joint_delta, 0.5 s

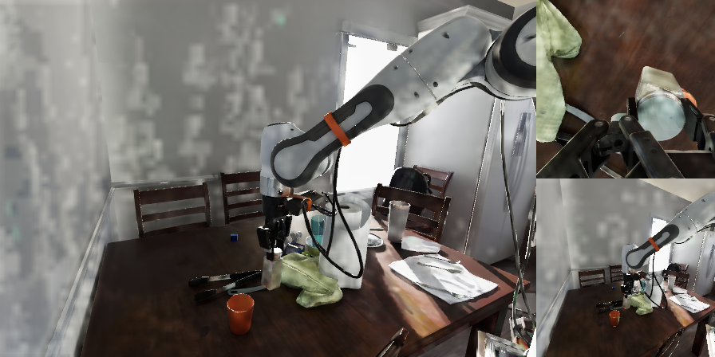R joints -19 10 24 -121 -5 130 4, 564 40 234, -2 0 -100, -6 100 0, 44. Camera 185 571 588, 60 -77 -22, -79 -62 3

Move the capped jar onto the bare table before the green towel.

R450243417172621587268459
